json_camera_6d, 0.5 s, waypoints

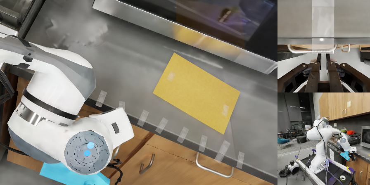R -119 81 1029, -12 -4 99, 91 39 12, 13. Camera 1008, 30 -41 -86
{"arm": {"position": [-0.119, 0.081, 1.029], "rotation": [0.395, -0.919, 0.012, 0.911, 0.394, 0.120], "gripper": 0.013}}

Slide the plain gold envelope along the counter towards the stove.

{"arm": {"position": [-0.118, 0.106, 0.991], "rotation": [0.332, -0.881, 0.337, 0.911, 0.392, 0.126], "gripper": 0.013}}
